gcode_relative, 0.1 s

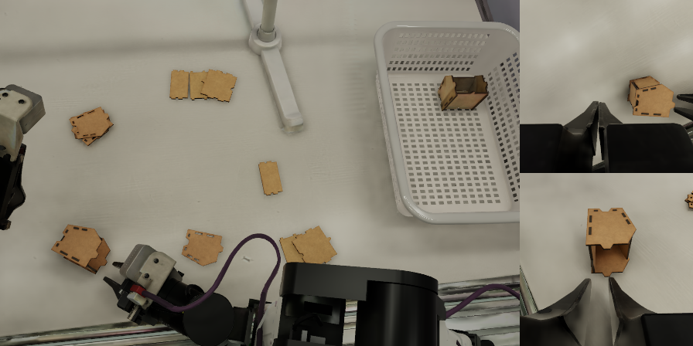R 133 150 38, 47 88 -11, 88 -47 0, 20. L 221 262 129, 51 -20 -84, -38 -92 -1, 0. Camera 21 5 719, 37 -9 -93, -2 -100 9

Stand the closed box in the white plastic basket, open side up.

T1 G91 G1 X1.1 Y4.5 Z-3.1 A-0.4 B0.0 C0.0 S20.2
T2 G91 G1 X0.2 Y0.0 Z-0.4 A0.0 B0.1 C0.0 S0.0
